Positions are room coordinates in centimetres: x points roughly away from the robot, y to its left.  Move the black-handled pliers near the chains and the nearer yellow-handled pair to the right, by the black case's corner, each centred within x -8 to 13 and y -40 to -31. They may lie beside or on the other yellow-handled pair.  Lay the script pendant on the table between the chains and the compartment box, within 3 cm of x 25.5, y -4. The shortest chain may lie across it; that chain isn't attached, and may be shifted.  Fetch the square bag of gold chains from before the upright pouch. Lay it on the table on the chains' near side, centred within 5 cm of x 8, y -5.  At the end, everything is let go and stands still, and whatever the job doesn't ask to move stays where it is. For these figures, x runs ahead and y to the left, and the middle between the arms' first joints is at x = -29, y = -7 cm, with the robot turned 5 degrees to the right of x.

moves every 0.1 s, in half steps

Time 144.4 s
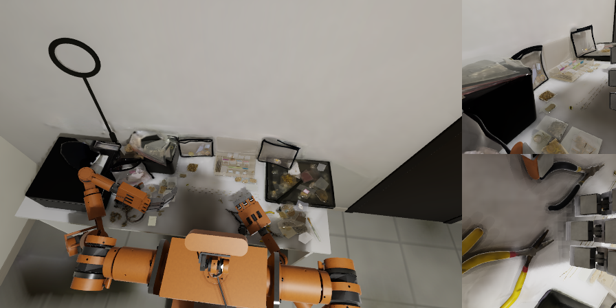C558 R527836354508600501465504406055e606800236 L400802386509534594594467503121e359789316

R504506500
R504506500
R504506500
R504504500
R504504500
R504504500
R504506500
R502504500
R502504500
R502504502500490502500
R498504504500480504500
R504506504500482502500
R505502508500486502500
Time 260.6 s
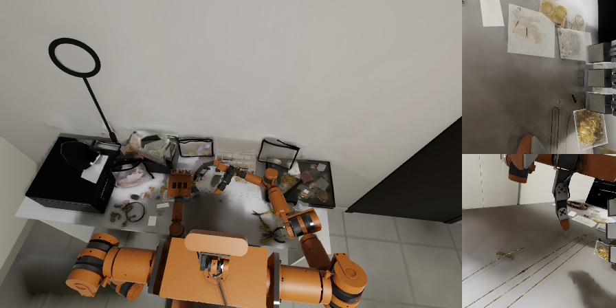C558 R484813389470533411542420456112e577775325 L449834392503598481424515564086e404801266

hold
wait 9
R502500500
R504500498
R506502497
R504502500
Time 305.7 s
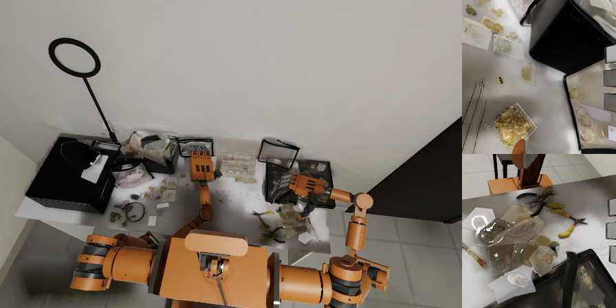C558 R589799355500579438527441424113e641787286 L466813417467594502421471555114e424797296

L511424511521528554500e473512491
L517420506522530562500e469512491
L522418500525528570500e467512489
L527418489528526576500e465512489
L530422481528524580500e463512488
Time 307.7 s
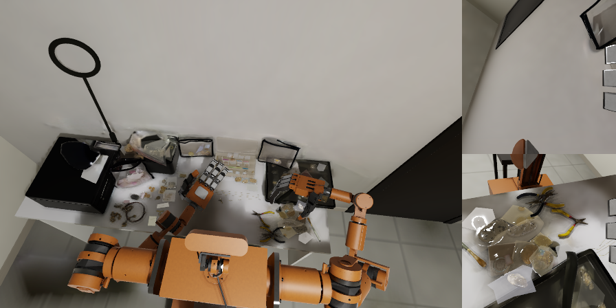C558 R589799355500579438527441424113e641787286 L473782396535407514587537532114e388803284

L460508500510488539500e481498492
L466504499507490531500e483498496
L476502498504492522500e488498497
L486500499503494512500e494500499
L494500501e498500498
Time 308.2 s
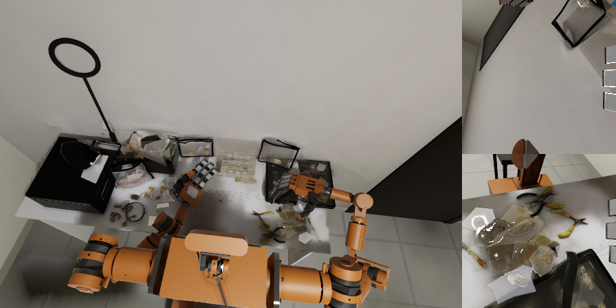C558 R589799355500579438527441424113e641787286 L467783396553416513575553540114e384802283

hold
hold
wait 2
L510508497503504512500e487498513
L526530495510512541500e459490548
L526558497520516576500e426476584
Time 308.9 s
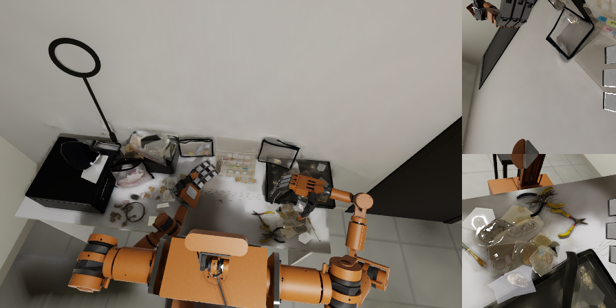C558 R589799355500579438527441424113e641787286 L470787394570429505564566539114e378800289

L499580506526514598500e408458604
L460584522530510600500e406444602
L435570533529504586500e420442582
L444542526520500556500e449458551
L473514515508498521500e480482520
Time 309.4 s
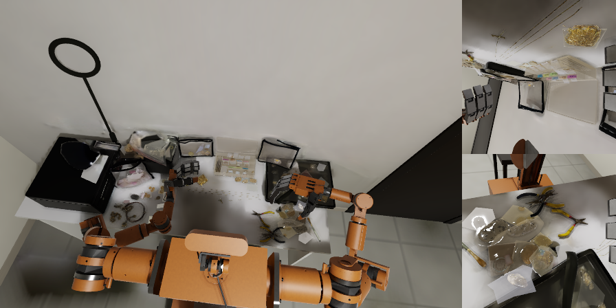C558 R589799355500579438527441424113e641787286 L460805399599493493510584553114e359789309

L494502503
hold
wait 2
R477508512500502502500e486508503
R423524536497508510500e453526511
R361538558496514517500e413544515
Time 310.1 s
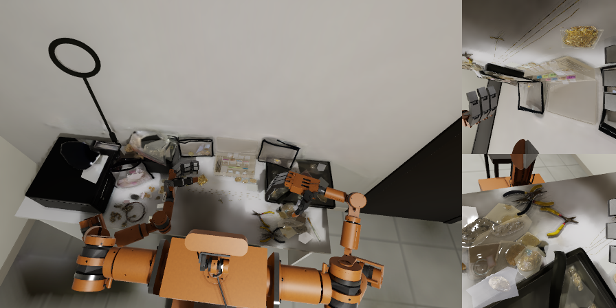C558 R578802360493578438527442423113e635790287 L460805399600494492509584553114e359789309

R331538561494516517500e393548515
R336528552496514517500e397540510
R389514533497510510500e428524503
R457504510498504504500e472510499
R492502503
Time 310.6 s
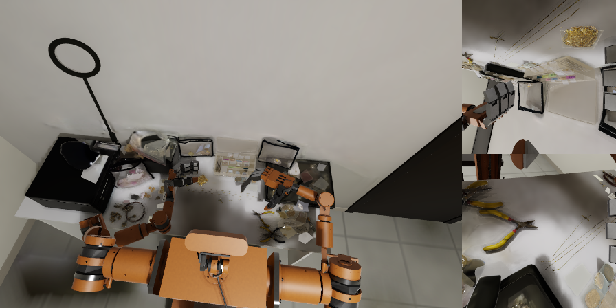C558 R550807369481575437526442423113e617797289 L460805399600494492509584553114e359789309

hold
hold
hold
R482502504498502504500e488504497
R435508515491508513500e455512494
R380516526482516524500e417520490
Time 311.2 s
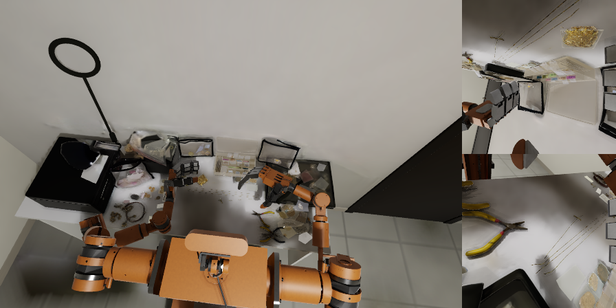C558 R542808372472571435526441424113e610799288 L460805399600494492509584553114e359789309

R336522528473522533500e388520483
R311522523469524533500e369514477
R302518510467522531500e363504473
R315508498469518527500e375494472
R351500493476514520500e399488476
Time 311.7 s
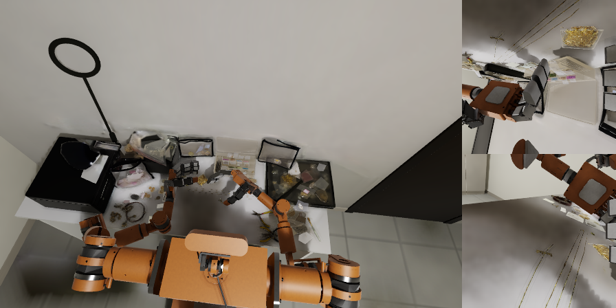C558 R495813375444540428531429437113e580801283 L460805399600494492509584553114e359789309

R406498489485508512500e438490482
R463498496494502505500e475496492
R494500501
hold
hold
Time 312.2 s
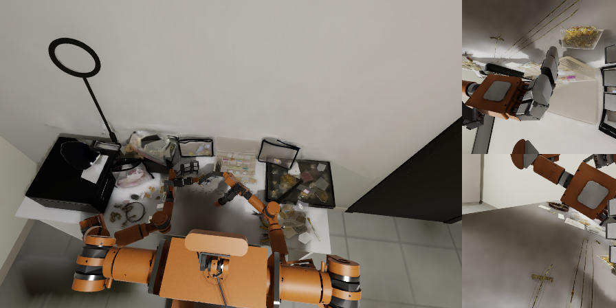C558 R487813374441534427532427440113e573800280 L460805399600494492509584553114e359789309

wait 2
L500502498
L502504496
L502502496
L502502496e495492511
L502502496e495492513
L502502498500502502500
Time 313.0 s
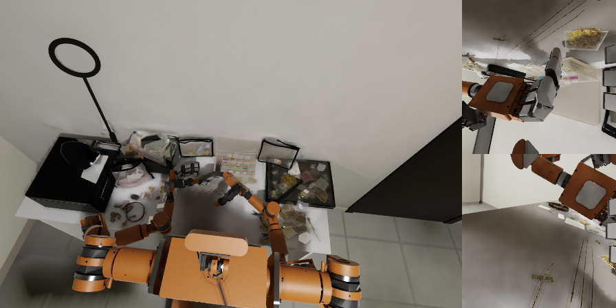C558 R487813374441534427532427440113e573800280 L461805398599494492509584553114e359788310

L502502496
L502502496
L500504496
L502504496
hold
L500502498e497492512
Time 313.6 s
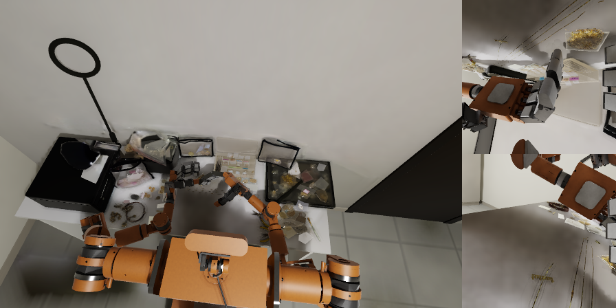C558 R487813374441534427532427440113e573800280 L462806397599495491509584553114e359788311

L500504500e497492514
L500506500
L500504500
L500504500
L500504500
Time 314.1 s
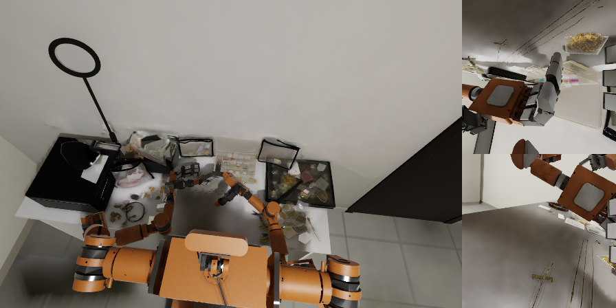C558 R487813374441534427532427440113e573800280 L461807397600495492509585553114e359787312

L500504500
L500504500
L500504500e497492514
L500504500e498492516
L500504500
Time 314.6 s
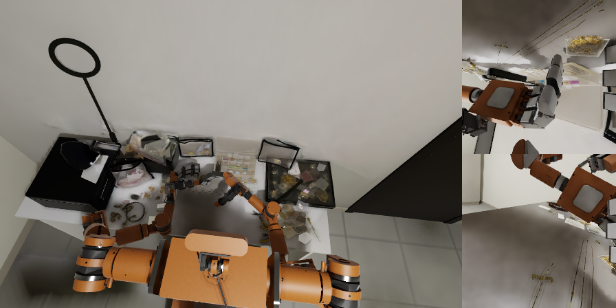C558 R487813374441534427532427440113e573800280 L461808397599495491509585553114e359787313

L498504500
L500506500
L500504500
L500504500
L500504500
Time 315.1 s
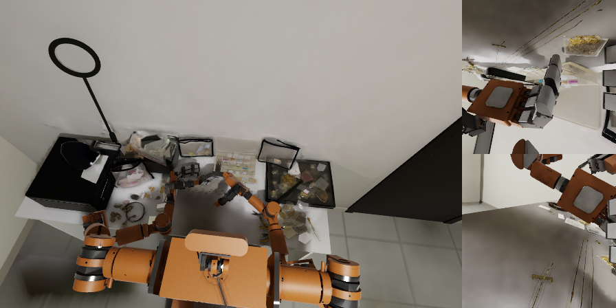C558 R487813374441534427532427440113e573800280 L461809398599494492509584553114e359787313

L500506500
L500500500
L500500500
hold
hold
R498502498
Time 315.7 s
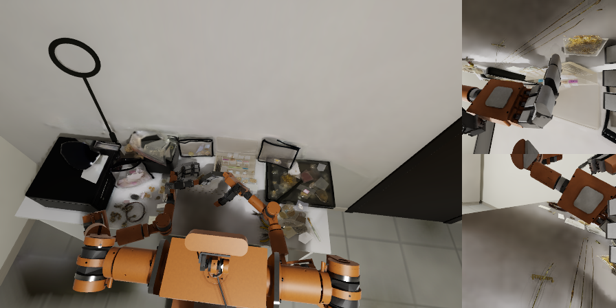C558 R487813374441534427532427440113e573800280 L461809398599494492510584553114e359787313

R498502498
R498502498
R498502498
R498502498e516506496
R498504496500502500500e518506496
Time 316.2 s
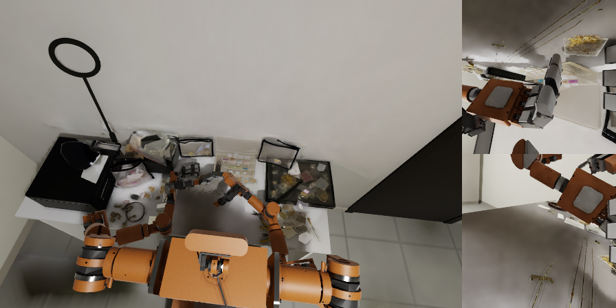C558 R486814374441535427532427440113e574800280 L461809398599494492510584553114e359787313

R498504498
R498504498
R498502496
R498502498
R498504498
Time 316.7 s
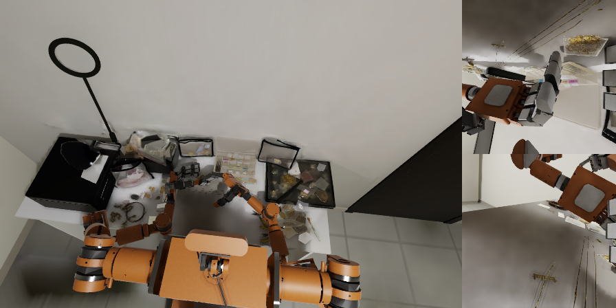C558 R486815373440535428531427439113e575800280 L461809398599494492510584553114e359787313

R500504500e516504502
R500504500e520506504
R500504500
R500504502
R500502500
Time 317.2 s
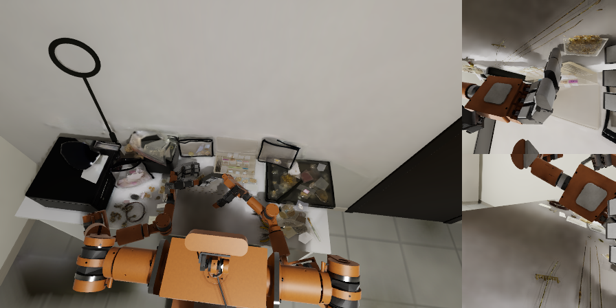C558 R485816373440534427532427440113e577801280 L461809398599494492510584553114e359787313

R500504500
R500504500
R500504500e514504503
R500504500e517504504
R502504502
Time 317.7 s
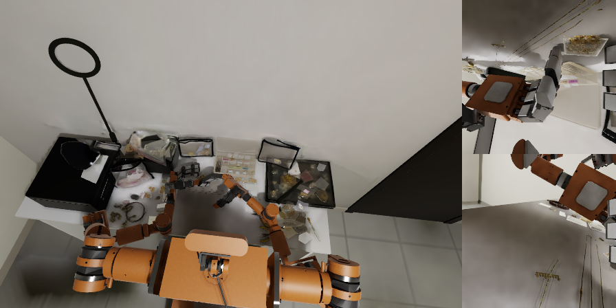C558 R485817373440534427532427440113e579801281 L461809398599494492510584553114e359787313

R500504500
R500504500
R500504500
R500504500
R500504500
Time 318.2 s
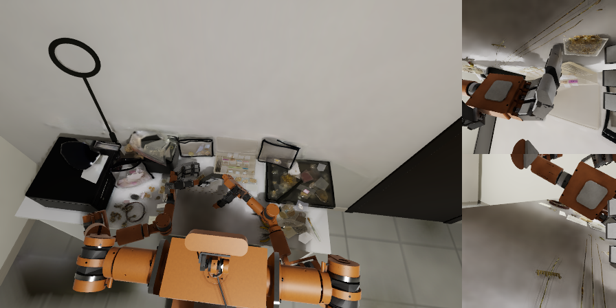C558 R485817373440534427532427440113e579801281 L461809398599494492510584553114e359787313

R500500500
R500500500
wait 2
R498500502
R496500504 L500500500
R496500504 L502498500
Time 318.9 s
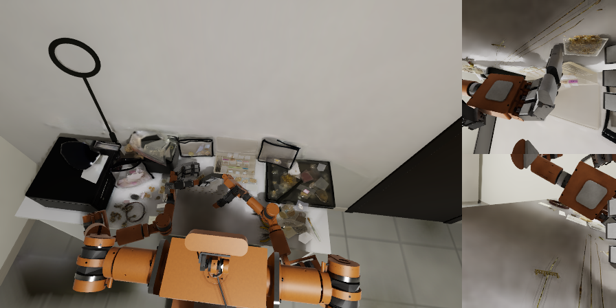C558 R485818373440534427532427440112e579801282 L461809398599494492510584553114e359787313

R496502504
R496502504
R496500504 L500500498
R496500504e511500509
R496500504e513502509 L502498500
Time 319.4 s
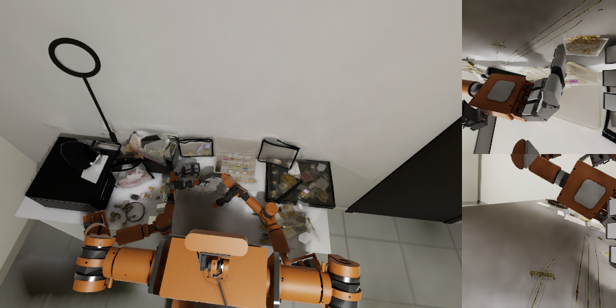C558 R484818374440534427532427440112e579801283 L461809398599494492509584553114e359787314

R496500504 Le499494512
R496500504 Le499492514
R496500504 L500498498
hold
R498502502
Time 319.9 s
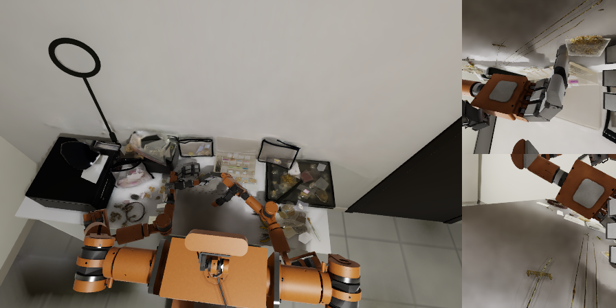C558 R483818375440534427532427440112e580801284 L461809398599494492509584553114e359786315

R496502502
R496502504 L502500500
R498500504e511500509
Re513502507
Le499494510
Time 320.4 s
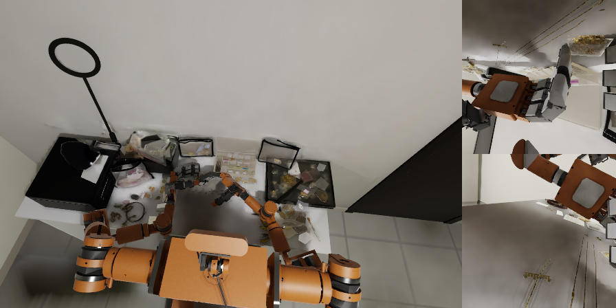C558 R482818375440534427532427440112e580800285 L461809397599494492509584553114e359786315

Le499496508
hold
hold
hold
hold
R500494500 L500492500
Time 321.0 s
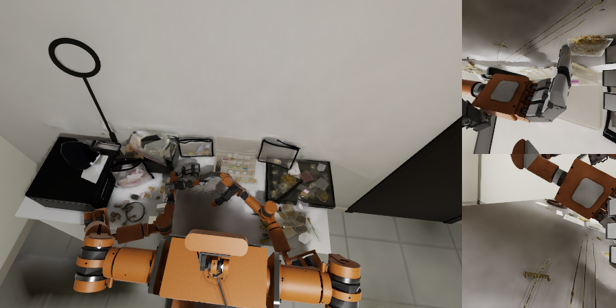C558 R482818376440534427532427440113e580800285 L462809397600494492509584553114e359786316

R500490500 L500486500
R500488500 L498484500
R500486500 L500482500
R500486500 L500484500
R500488500 L500486500
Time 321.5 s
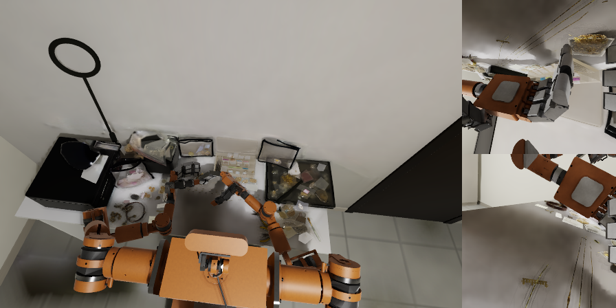C558 R482815376440534427532427440112e581801285 L462805397599495491509585553114e359785317

R500494500 L500492500
Le499492512
Le499494510
hold
hold
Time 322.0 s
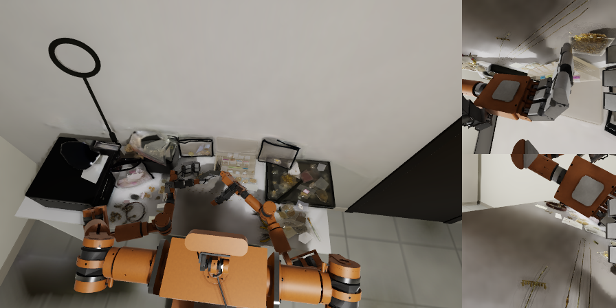C558 R482814376440534427532427440112e582801285 L462804397599495491509584553114e358784318

hold
hold
hold
R501500492 L501500494
R504500483 L503500486
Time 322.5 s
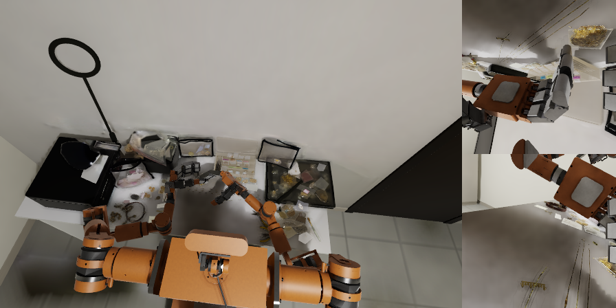C558 R483813375440534428532427439112e582801284 L462804396599495491509584553114e358784318

R506500477 L506500477
R505500473500502500500 L507500473
R507502473 L507500473500502500500e498498504
R504500481 L504500483e497492510
R504502481 L505498485
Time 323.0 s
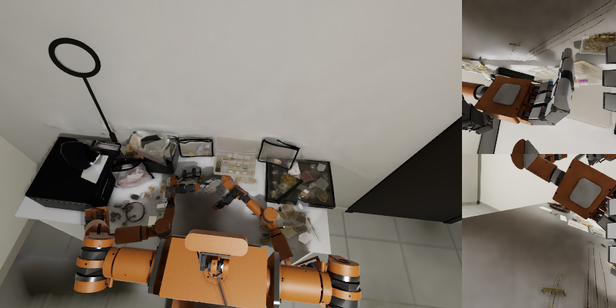C558 R484813369439534428531427439112e584803278 L464805390599495490509585552114e358784318

R506500475500502500500 L508498477500502500500
R507502473 L507498473
R507502473500504500500 L508502475500502500500
R506502481e487500467 L506500483
R504502481e483500470 L506500483500502500500e501494510
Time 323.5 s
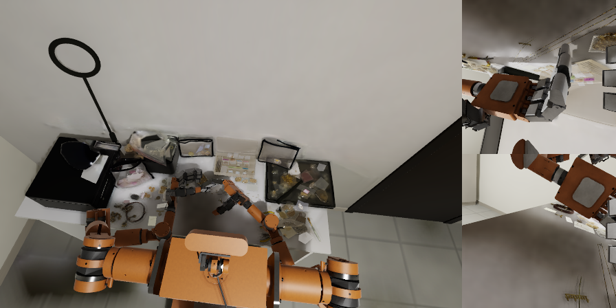C558 R486814363438534429530427439112e584804269 L465804385599495489510584553114e359785316

R506500475 L506500477e501494512
R505502471500502500500 L508500475500504500500
R505502471 L508500475
R505502471500504500500 L509500473
R507500473e485496455 L508500475500504500500
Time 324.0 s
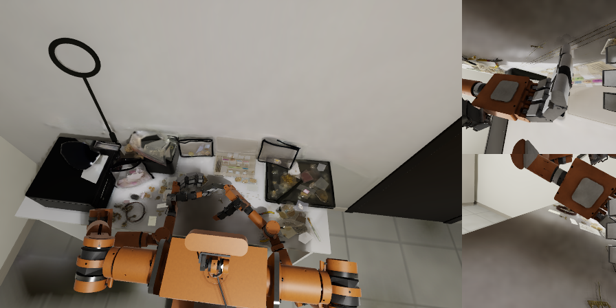C558 R487814355437534431529427438112e583804260 L468804378599494487512584552114e360785317

R507502473498504500500e482494458 L508502475e501496508
R505504471 L510500475500504500500e505498510
R505502471500504500500 L508500475
R505502471 L510502475500504500500
R504502480 L506500481
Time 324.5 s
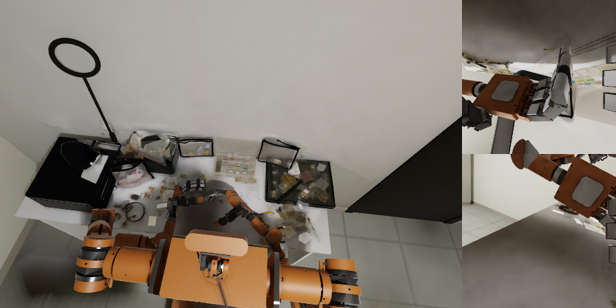C558 R489814349434534433527427437112e581803250 L470805372598495483513584552114e360785317

R506502479500504500500 L506500481
R508502475e492490461 L508502477500504500500e507498509
R505502471500504500500e492490461 L510502475e505496514
R505502471 L510500477502504500500
R507500471500504500500 L512500475
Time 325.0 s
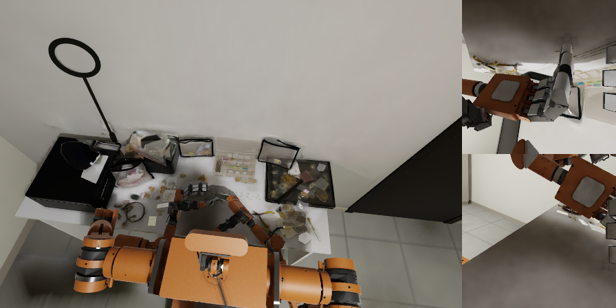C558 R490815342432534435525427436112e581801242 L472805365598494480515584552114e361786318

R506500481 L508502481500504500500
R504502480498504500500 L508502481e503496510
R506504475500506500500 L510502479500504500500e507498511
R507504473 L510502479500506500500
R507502473498504502500 L512504477
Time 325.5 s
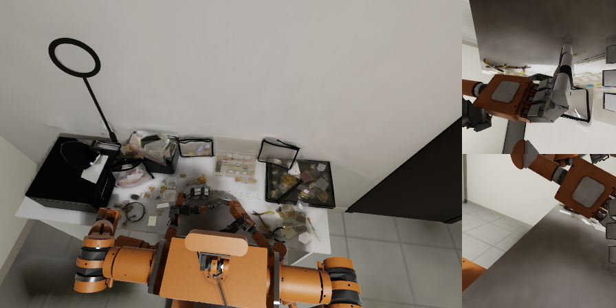C558 R491815335430534437522427435112e582798234 L475806360597494476517584551114e363786318

R507504473498506500500 L512504475500504500500
R506502479 L510502481
R506502479500504500500 L508502483500504500500
R508504477 L512502479500506500500e509498511
R508500477498504502500 L512504479e511498513
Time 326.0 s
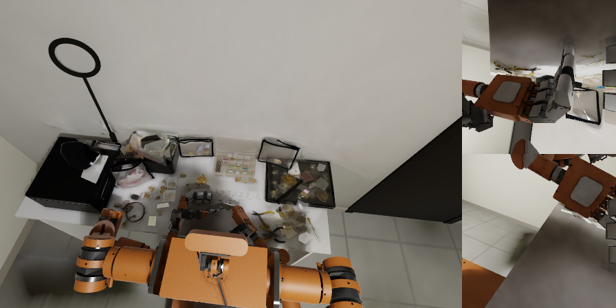C558 R493816329428535440519427434113e582795226 L478807354596494472519585550114e364787318

R508502477 L510504481500504500500
R506502479500504500500 L508502483
R505500485 L507500487
R505502487 L507500489500502500500
R505502485500502500500 L505502487e507498509
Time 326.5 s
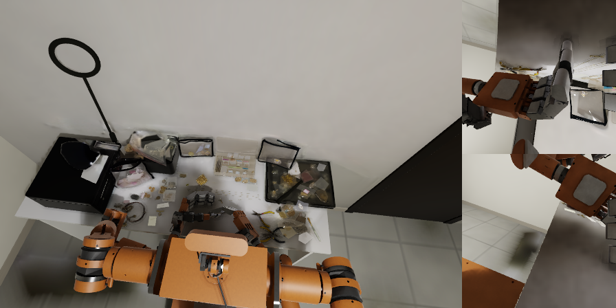C558 R495817325426534442517427434113e581791220 L480807350595494470521585549114e366788318

R505500485 L507502487500504500500e509498511
R505500487500502502500 L507500489
R503502490 L505502489
R503500490498502500500 L503502492
R503500490 L505500491
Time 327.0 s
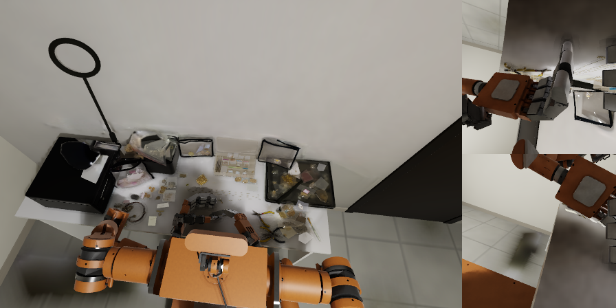C558 R496817322425534443517426434113e580789217 L481807348595494469522584549114e368788319

R503502492 L503500494500502500500e507496513
R503502494 L503500494e508494515
R501500494502502500500 L504500496
R502500496 L504500496
R502500496 L502500496
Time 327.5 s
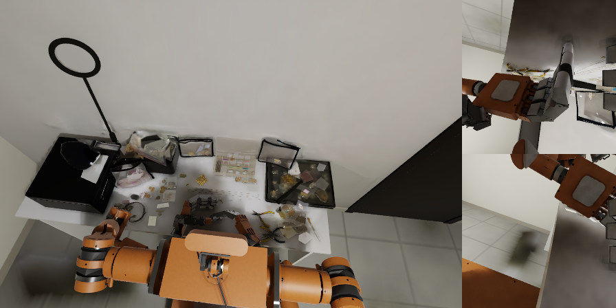C558 R496817320425535444516427433113e579787215 L482807346594494468522585549114e369788320

R501500494 L502500496
R501500494 L502502496500502500500
R504500496 L504500496e507496513
R504500496 L504500496e509496513
R502500496500502500500 L502500496
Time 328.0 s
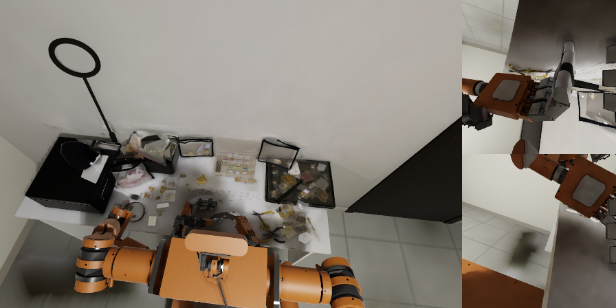C558 R497817319424534444516427434113e579786214 L483807345594494467522585548114e370788321

R502500496 L502502496
R502500496
R502502496 L502500498
R502502496 L502500496
R502500496 L502500496500502500500e507496513
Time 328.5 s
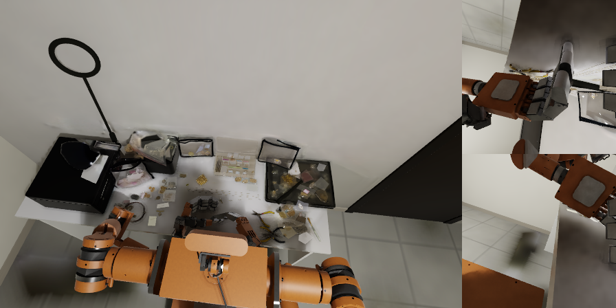C558 R497817318424534445516427434113e579785212 L483807344594494467523585548114e371788321

L502500496e508494515
hold
hold
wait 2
R500488502 L498496502
R498478504 L496492504502498500500
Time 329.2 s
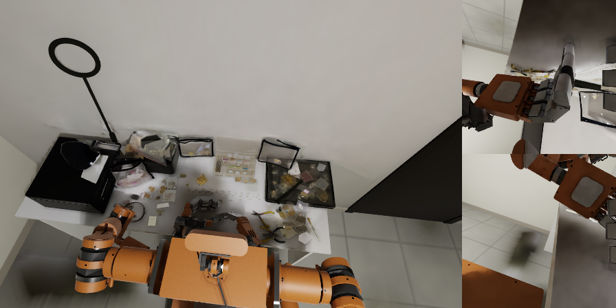C558 R498816318424534445515427433113e579786213 L483807344594494466523584548114e372788323

R499480506498498500500 L494492505
R497486514498494500500 L489494507502496500500
R496490522500492500500 L483496514502492498500
R494490525500490500500 L481496516502490498500
R494490523498490498500 L483496514502492500500e505496508
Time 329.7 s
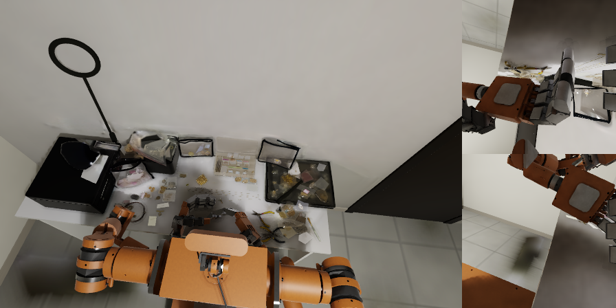C558 R496812322427531439521425437113e585791218 L480805346596494472521583551114e371788323

R496496524500490498500 L481496516502492500500e503494512
R494502525500490498500 L481498516502492498500
R494500525498492500500 L481500514502492498500
R496500522500492500500 L483500514502494500500
R496500519500492500500 L485500512502494500500
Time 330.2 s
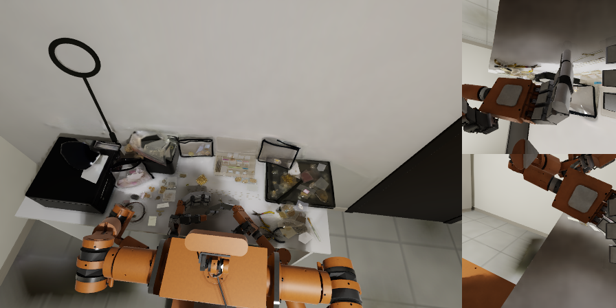C558 R495811328432530433526425439113e587797228 L475805350597493478518582554114e371787323

R497500512 L491500507
R497500512500496500500e478504516 L491500507502496498500
R495500515498494502500e474504519 L491500509502494498500
R495498513498494502500 L491500509e507498509
R497500512500496500500 L491500507500496500500e505494512
